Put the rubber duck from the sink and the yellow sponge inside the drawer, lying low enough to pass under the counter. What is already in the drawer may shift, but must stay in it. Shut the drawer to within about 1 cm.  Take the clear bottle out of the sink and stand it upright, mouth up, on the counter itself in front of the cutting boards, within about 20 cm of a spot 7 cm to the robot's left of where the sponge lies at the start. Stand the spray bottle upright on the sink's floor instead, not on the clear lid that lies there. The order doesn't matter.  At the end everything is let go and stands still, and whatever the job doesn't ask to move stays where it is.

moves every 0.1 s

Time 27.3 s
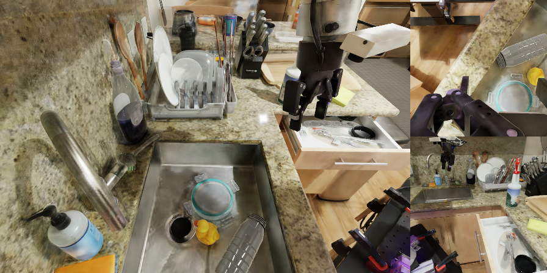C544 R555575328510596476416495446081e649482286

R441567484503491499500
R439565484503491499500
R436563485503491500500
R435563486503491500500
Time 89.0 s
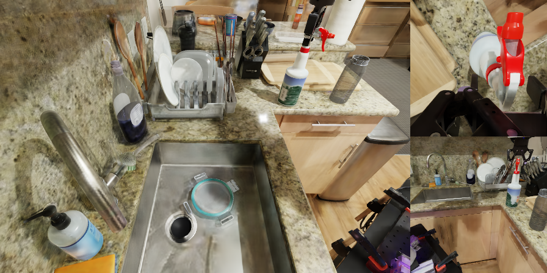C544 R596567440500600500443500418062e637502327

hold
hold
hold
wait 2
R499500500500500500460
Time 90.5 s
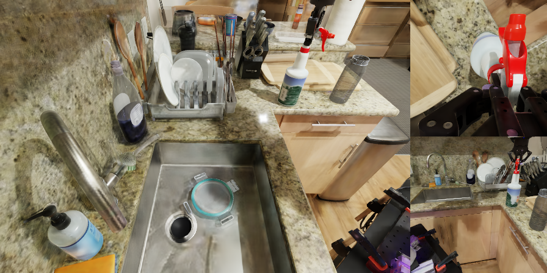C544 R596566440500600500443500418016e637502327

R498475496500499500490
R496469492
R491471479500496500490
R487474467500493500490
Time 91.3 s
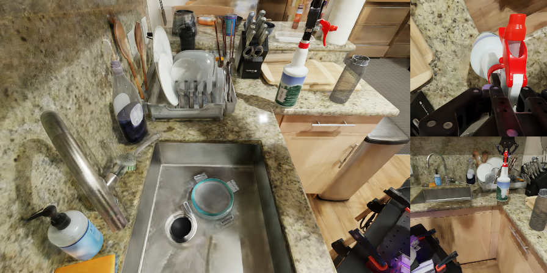C544 R585556421501600500455500411016e639494315

R470486406500482501490
R471489406501482501490
R472491408501483502490
R472493410502483502490
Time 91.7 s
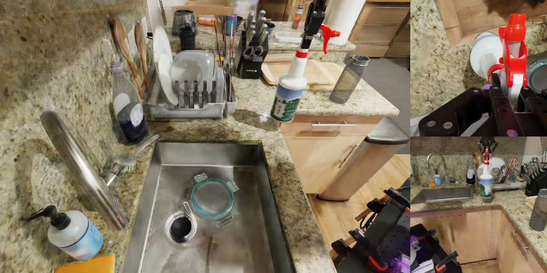C544 R573554394501600499472499404016e645486300

R473494412502483502490
R473494414502484501490
R472494416502484501490
R471494418502484501490
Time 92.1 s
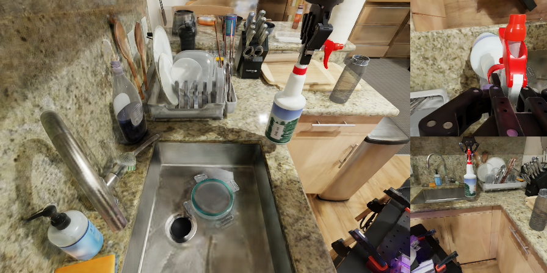C544 R562554367501600498490498401016e651482290

R470494419502484502490
R470495421503484502490
R469496421502484502490
R468498421502484502490
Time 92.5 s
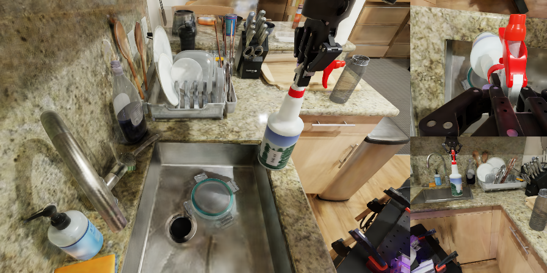C544 R551555341502600499508499400016e654481283

R467501422501483502490
R465504422501483503490
R465511424500482503490
R465516424500482503490
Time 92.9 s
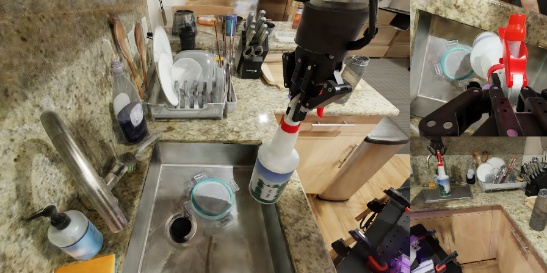C544 R541558316502600501527501404016e654481280

R468527433499482502490
R469537442498482502490
R476551463498485502490
R482561481498487501490
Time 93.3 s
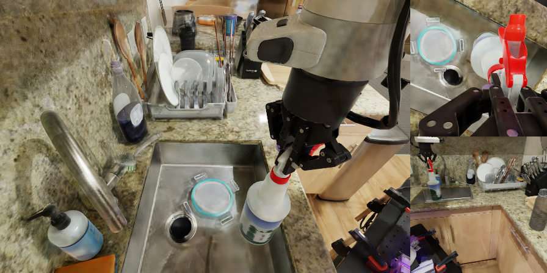C544 R534571298501600501542501409016e650482279

R488570495498491501490
R491575502499494501490
R492568504499496501490
R493558504500497501490
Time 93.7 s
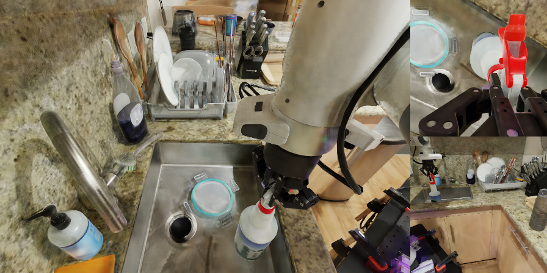C544 R534595297501600500546499411016e643483281

R492540503
R492525503
R491513503
R491507503
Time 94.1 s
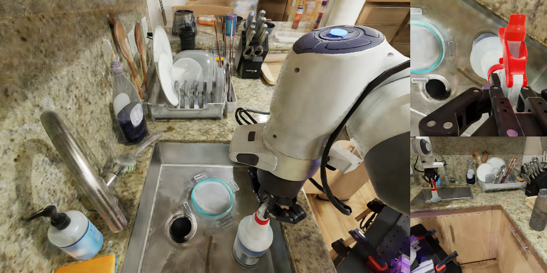C544 R534606297502600500548499412016e638485283

R491502503
R492501503
R493501503
R493501503
R493501503
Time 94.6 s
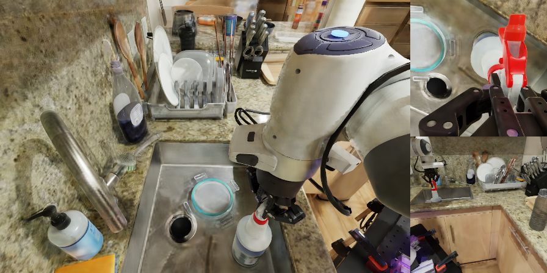C544 R533606297501600500548500412016e638485283

R494501503
R495501502
R496501502
R497500502
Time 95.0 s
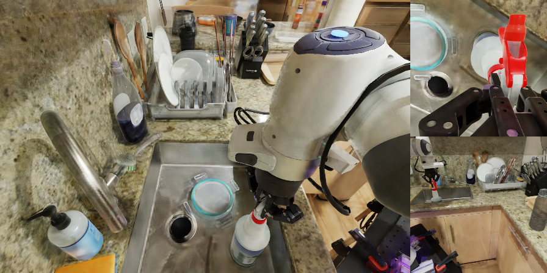C544 R532606297500600501548501412016e638485284

R497501501
R498501501
hold
hold
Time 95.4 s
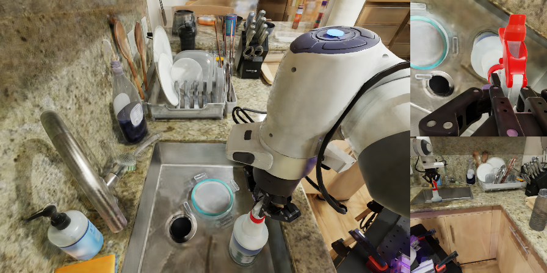C544 R531606298500600500548501412016e637485284

hold
hold
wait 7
R502500499500500500540
R502500499500500500540
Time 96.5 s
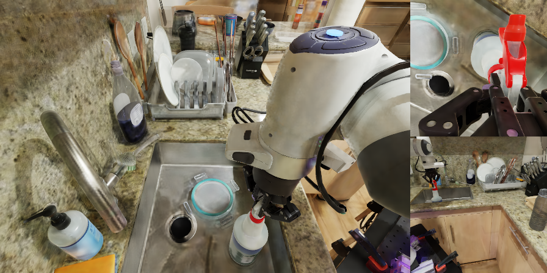C544 R531606298500600500548500412021e637485284

R502500499500500500540
R501498500500500500540
R501490500500500500540
R501481500500500501540
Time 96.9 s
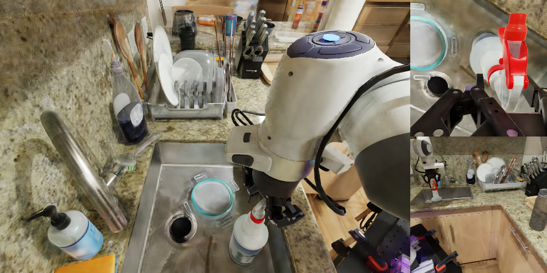C544 R531607298500600500548500412055e637485284

R501463500500500501538
R502446500500500500530
R510429499500500500521
R518419497499500501513
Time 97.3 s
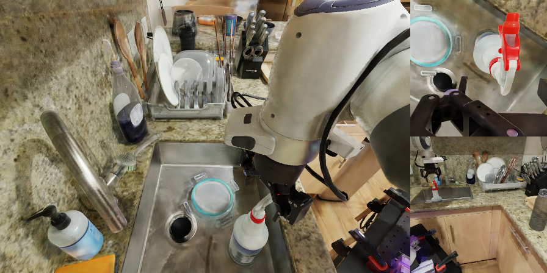C544 R531595298501600501548501412086e641484282

R528426495
R535436494
R532454494
R528469494
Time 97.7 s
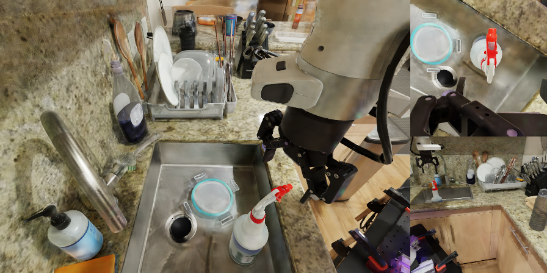C544 R537578298500600502548502412088e652481278

R521483495
R515491496
R511495497
R509495497
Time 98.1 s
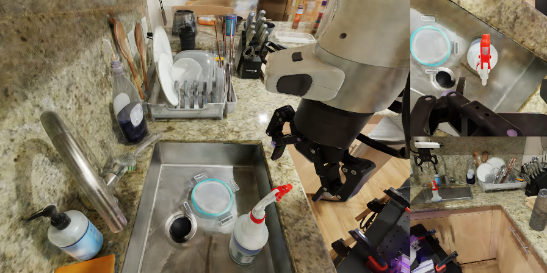C544 R540576297500600501548501412088e655481276

R507494498
R505494498
R503496499
R501498499
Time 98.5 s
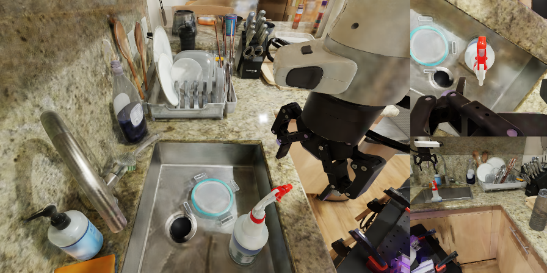C544 R542574297499600500548500412088e657481276

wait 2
R499502500
R498501500
R498501500
R498501500
R498501500
R498501500
R498501500
R498501500
R498501500
R498501500
R498500500
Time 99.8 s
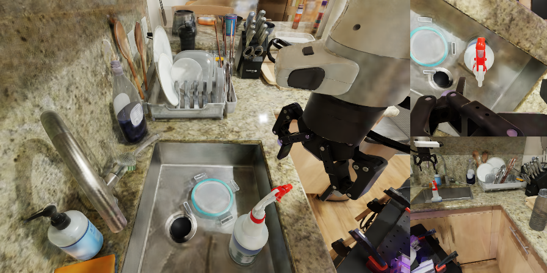C544 R542575297500600500548500412088e658481275

R498500500
R498499500
R498499500
R498499500
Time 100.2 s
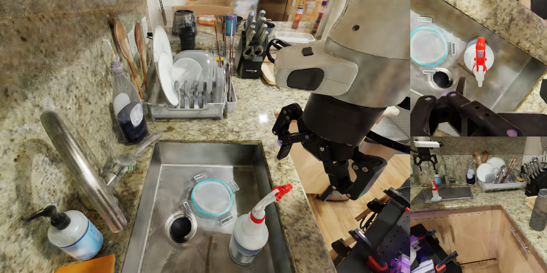C544 R542575297500600500548500412088e657481276

R498499500
hold
hold
hold
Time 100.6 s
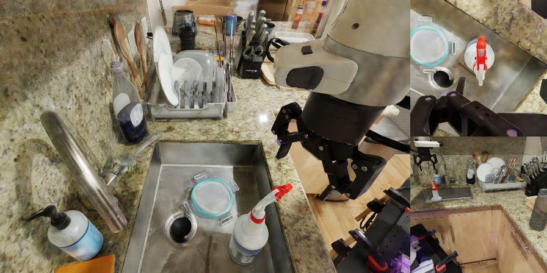C544 R542574297499600500548500412088e657481276

hold
hold
hold
hold
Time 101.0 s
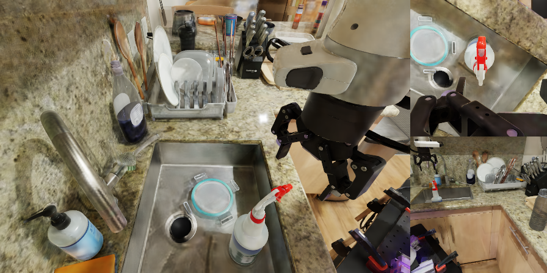C544 R542575297499600500548500412088e657481276

done
